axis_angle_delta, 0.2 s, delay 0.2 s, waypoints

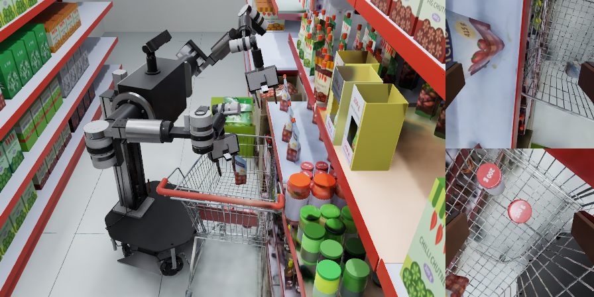R 388 -86 -40, 24 -16 -96, -69 -73 -5, 66. L 497 162 208, 27 -3 -96, -88 -41 -23, 74. Camera 871 -1473 1090, -28 78 -56, 94 34 0

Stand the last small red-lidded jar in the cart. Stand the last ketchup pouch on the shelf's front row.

right position: 5.3 -0.7 13.1; rotation: -0.19 -0.19 0.96 2.6; gripper: 6.6
left position: -5.4 -1.3 -6.9; rotation: -0.01 0.31 0.95 17.0; gripper: 6.0
